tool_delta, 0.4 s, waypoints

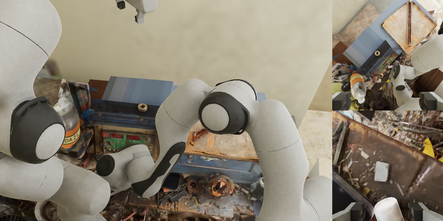R -132 1057 613, 21 93 30, -91 30 -30, 49. L -93 373 715, 0 100 0, 58 0 -81, 77. Camera 1090, 0 72 69, 100 0 0

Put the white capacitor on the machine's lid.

R502501502498501500499 L500500500500500500501
